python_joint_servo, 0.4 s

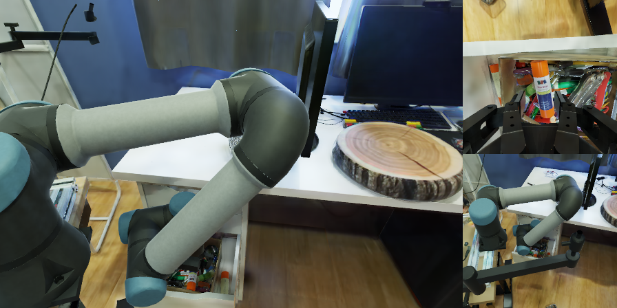R joints -180 -4 138 -223 -88 116, 251 142 -250, -1 3 -100, -90 44 2, 40. Camera 237 -313 490, 23 79 -57, 96 -27 1
arm.servo_j([-3.142, -0.072, 2.405, -3.899, -1.539, 2.021])
arm.gripper.move(0.040)

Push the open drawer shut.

arm.servo_j([-3.248, -0.120, 2.420, -3.842, -1.518, 1.894])
